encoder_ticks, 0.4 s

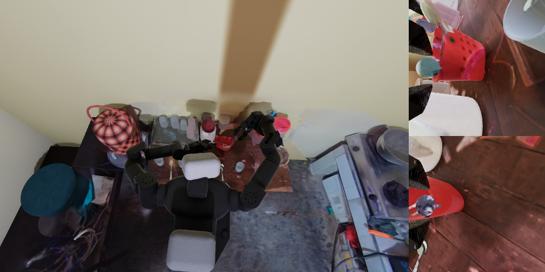R joints -96 -33 128 -44 136 34 -73, 527 -247 140, -20 37 -91, -87 -50 -2, 42. L joints -58 41 -82 -113 -89 -18 -37, 469 -66 133, 56 -57 -60, 57 79 -22, 41. Camera -160 -27 1411, 47 2 -88, 7 -100 2
959,1667,3504,1550,3601,2429,1216,42,1385,2509,1111,766,1036,1840,1628,41

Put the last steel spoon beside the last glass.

966,1671,3510,1544,3608,2426,1230,42,1386,2488,1108,794,1029,1843,1637,42
